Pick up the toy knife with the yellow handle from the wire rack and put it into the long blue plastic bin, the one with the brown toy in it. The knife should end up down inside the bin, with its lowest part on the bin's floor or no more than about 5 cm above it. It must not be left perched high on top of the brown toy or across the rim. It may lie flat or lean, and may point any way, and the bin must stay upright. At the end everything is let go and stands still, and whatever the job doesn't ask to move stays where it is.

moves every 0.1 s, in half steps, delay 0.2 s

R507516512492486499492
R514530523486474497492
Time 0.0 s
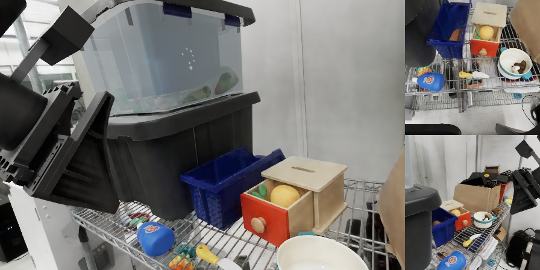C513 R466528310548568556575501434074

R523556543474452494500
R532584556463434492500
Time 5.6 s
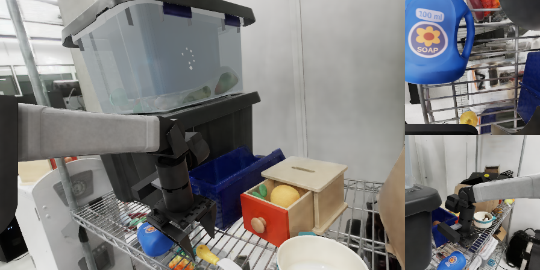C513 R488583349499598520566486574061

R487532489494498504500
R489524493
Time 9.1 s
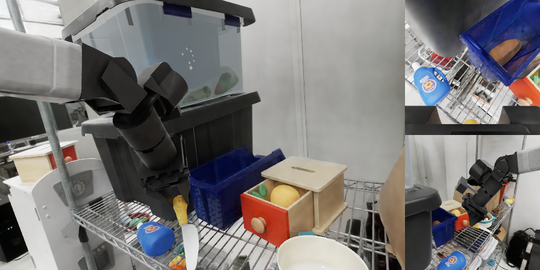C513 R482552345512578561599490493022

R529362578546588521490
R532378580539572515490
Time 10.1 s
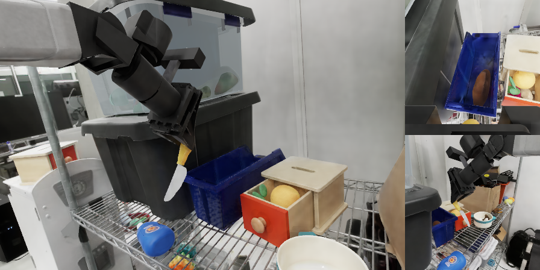C513 R488530362539563567579516440021

R498498496
R498504496
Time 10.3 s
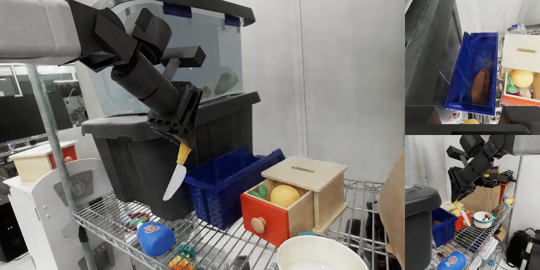C513 R488529362539564566577516439021

R496502498
hold
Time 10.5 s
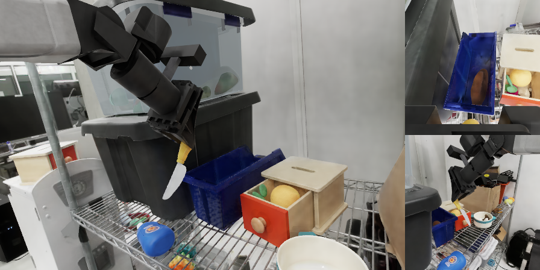C513 R488529362540564566577516438021

hold
hold
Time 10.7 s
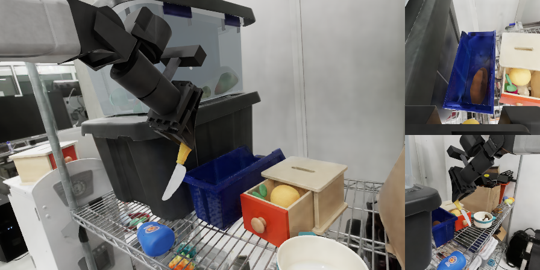C513 R488529361540564565576516437021

hold
hold
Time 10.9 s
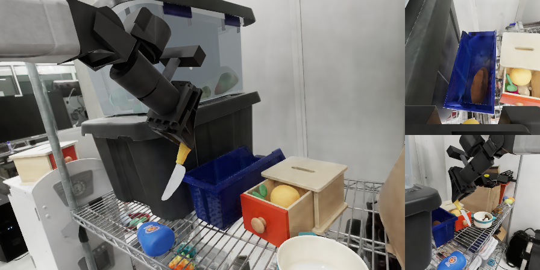C513 R488529361540565565576516437021

hold
R513488513506498498490
R526478528512498495490
R543466549520496493490
R557458564528496492490
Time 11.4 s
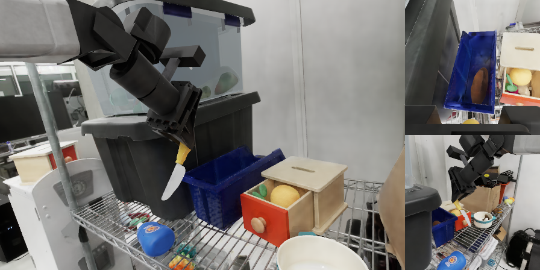C513 R488529362540565565576516437021

R568460580535494490490
R578460589543494489490
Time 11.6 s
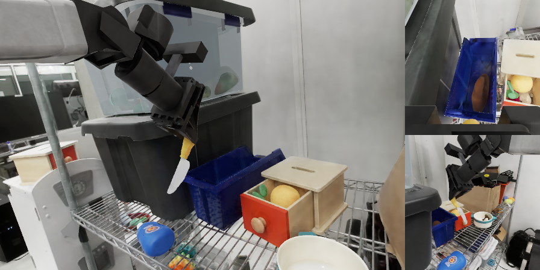C513 R491527366541561568577516438021

R585474598549494487490
R583484607553494484490
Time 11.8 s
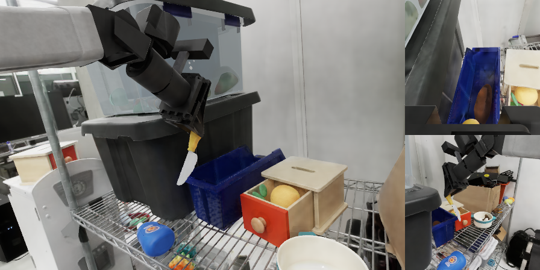C513 R495525371542556572578519440021

R569512604551494484490
R559528602549494485490
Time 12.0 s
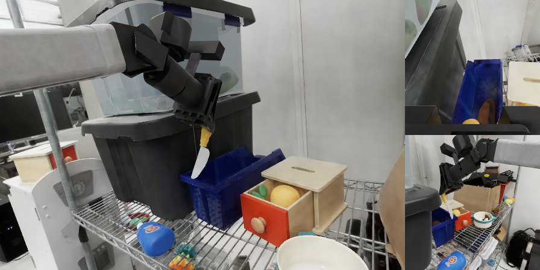C513 R501526378543548576578523442021

R540544585541496485490
R527568574533498488490
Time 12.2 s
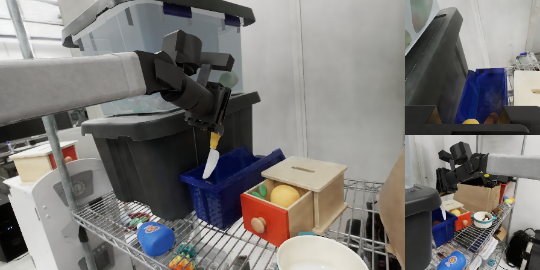C513 R506530385544539581579526444021

R512580557525500490490
R501578550521502489490
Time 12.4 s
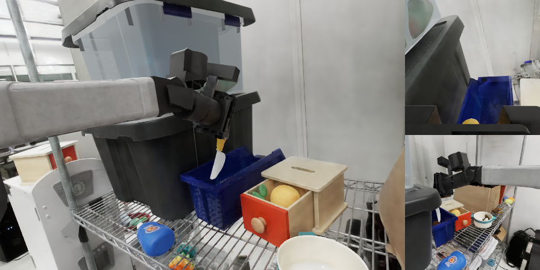C513 R510535391546532583579528446021

R493560543519502489490
R494544534517504487490
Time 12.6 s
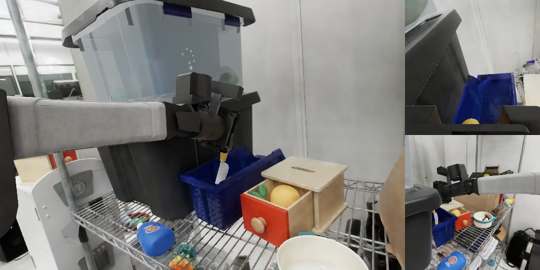C513 R510543394546529584579530446021

R502528526517506487490
R509520517515508487490
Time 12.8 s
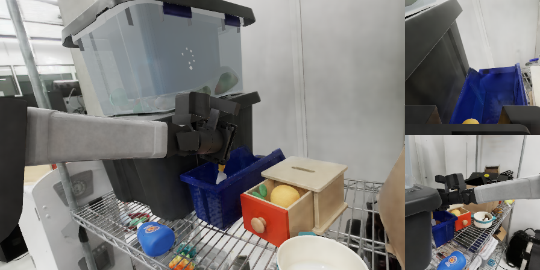C513 R508550396546528585580530447021

R513512511513506489490
R513508507509504491490
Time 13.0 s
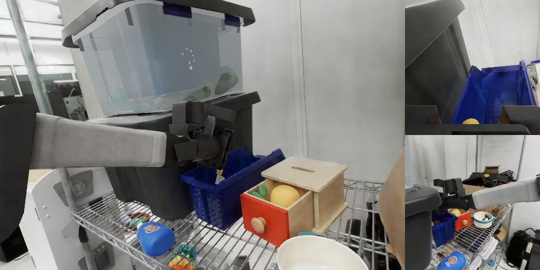C513 R507552398547525585580529447021

R510506505508502493490
R508508503506502496490
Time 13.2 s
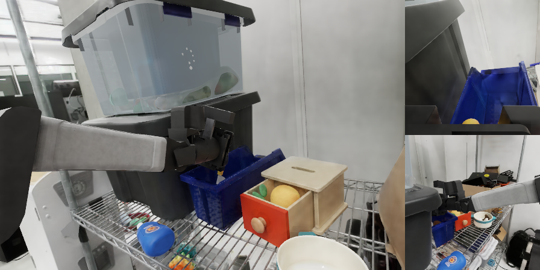C513 R507553399548522585580529447021

R506512502
R506514502
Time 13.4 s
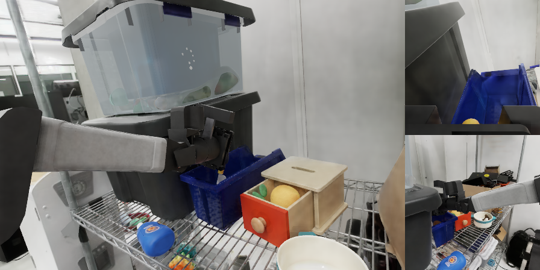C513 R508552399549521585580529447021

R504516502
R504512502
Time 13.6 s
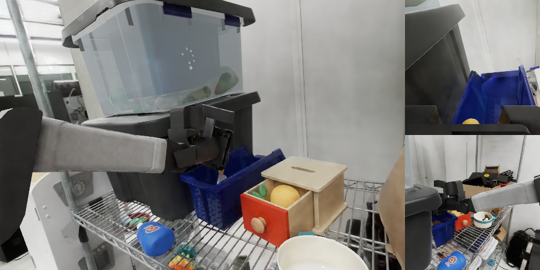C513 R508552399549519585580529447021

R502506500
hold
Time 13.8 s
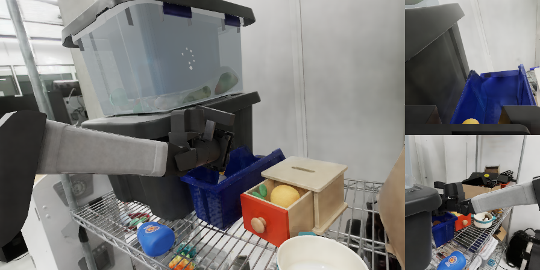C513 R508553399550519585580529447021

R502496500
R500496500
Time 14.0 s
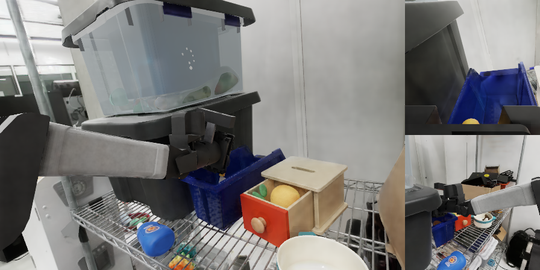C513 R508554399550519585580529447021

R500496500
hold
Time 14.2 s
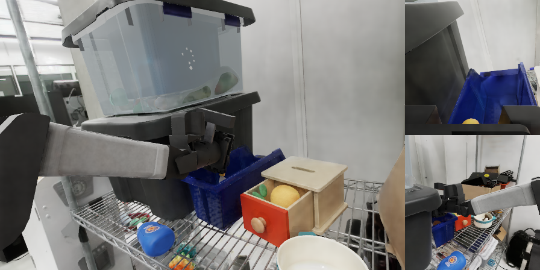C513 R508554399550519585580529447021

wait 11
R500498498500500500515
R500498500500500500515
R500498498500500500514
hold
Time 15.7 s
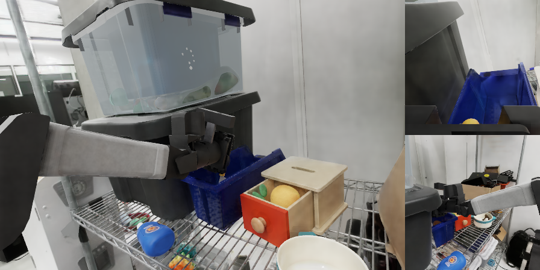C513 R508554399550519585580529447030

hold
hold
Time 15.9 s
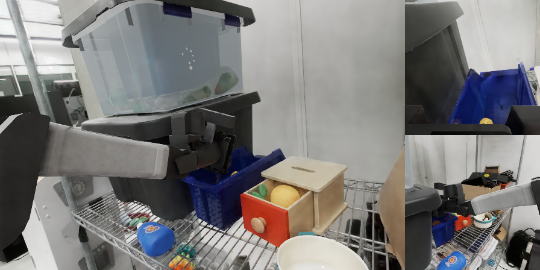C513 R508554399550519585580529447035

hold
hold
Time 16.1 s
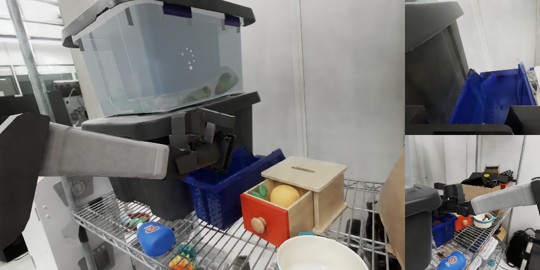C513 R508554399550519585580529447034

R502476494503502510500
R503456488505506518500
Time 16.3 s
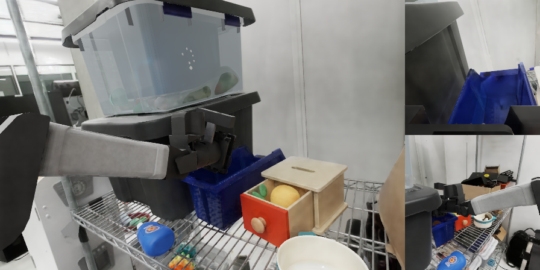C513 R508554399550519585580529447034

R498430468502504524500
R496400448498502524500
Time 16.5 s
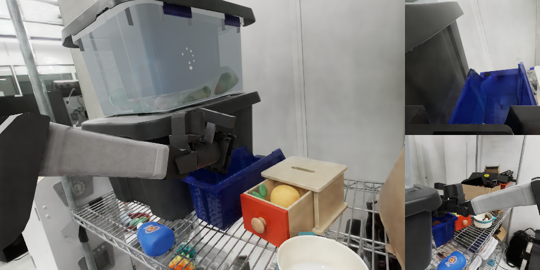C513 R508554399550519585579530447034

R489374425489496517500
R480362409482492507500
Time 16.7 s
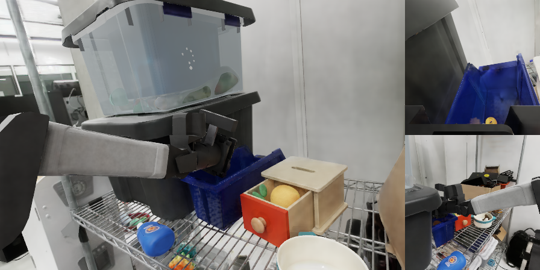C513 R507556398549525583576534445034

R457386403474486502500
R437428404462482501500
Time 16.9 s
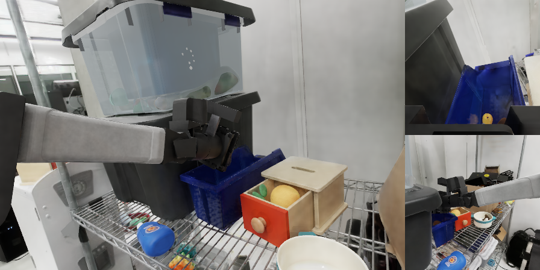C513 R508548393549529582574536443034

R422474407452482501500
R416500410446484502500
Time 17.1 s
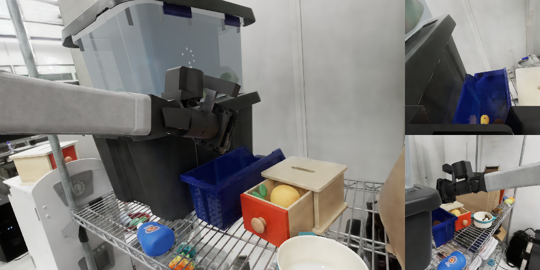C513 R507536386549531581575533442034

R420512419450488501500
R423506433456492501500
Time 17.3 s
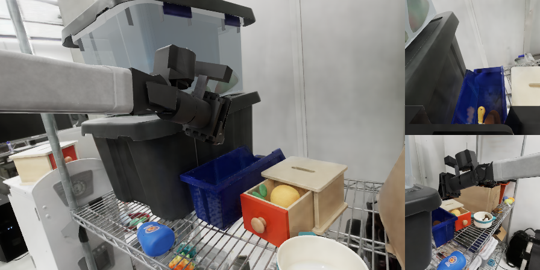C513 R504533381548536580576529442034

R445496454470494498500
R468490466482496497500
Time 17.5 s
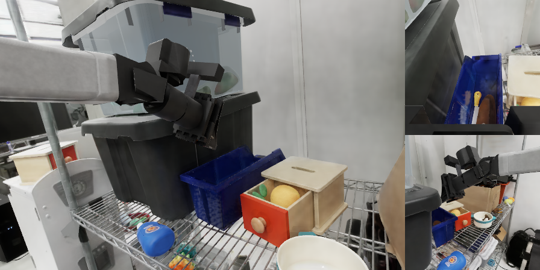C513 R498535374545548576578521441034

R484486473490498497500
R490484477494498496500
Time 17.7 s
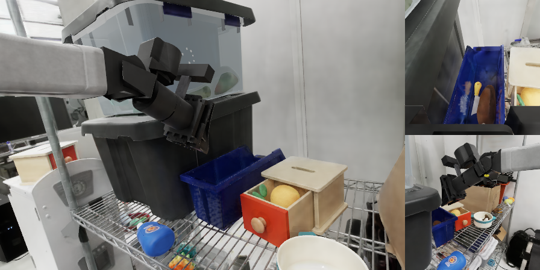C513 R494536373543552573578518441034

R491478481
R493472482
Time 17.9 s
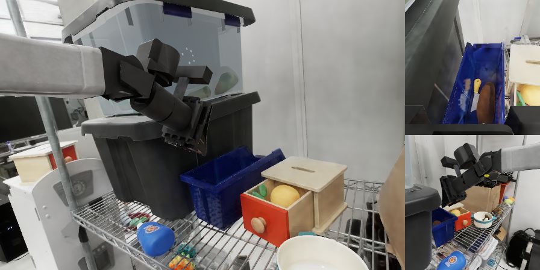C513 R493537372543554572579517441034

R493470486
R497476492
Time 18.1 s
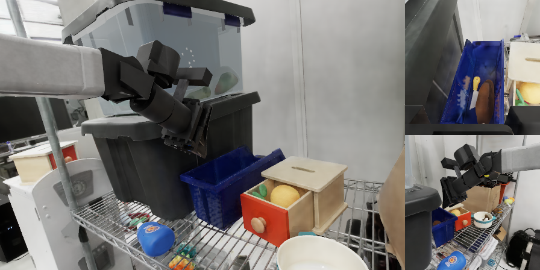C513 R492537371543556571579516441034

R498490496
R500508498
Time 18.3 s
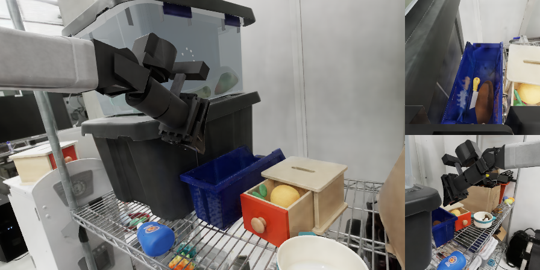C513 R492534370543554572580515441034

R500514500
R500514502
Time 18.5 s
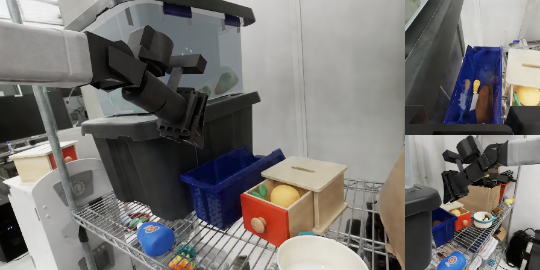C513 R492532370544553572580514441034

R500512502
R502510502
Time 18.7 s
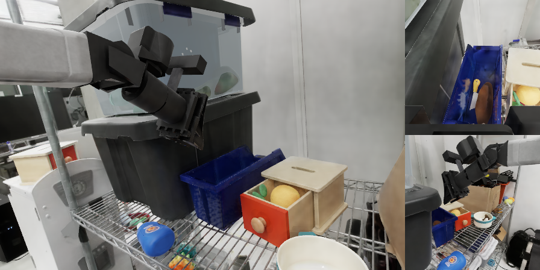C513 R492532369543554572580514441034

R502510502
R500510502
R500510504
R500510502
R502508502
R502508502
R502508502
R500508504
R500508504
R500508504
R502508502
R502506502
R502506502
R500506502
hold
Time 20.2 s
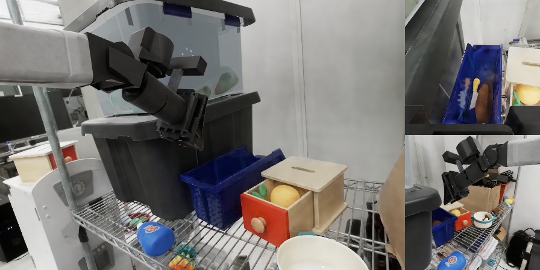C513 R492533369543554572580514441034

hold
hold
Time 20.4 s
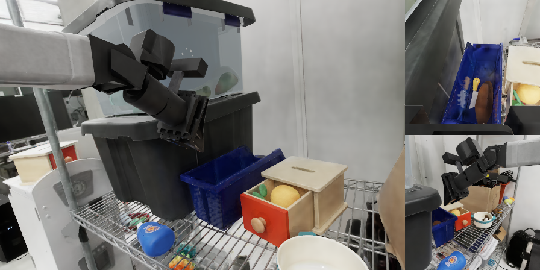C513 R492534369543555572580514441034

hold
hold
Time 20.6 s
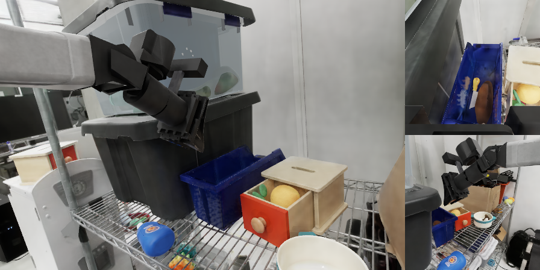C513 R492534369543555572580514441034

hold
hold
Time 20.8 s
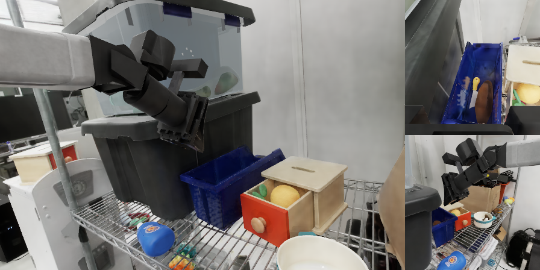C513 R492534369543555572580514441034

done
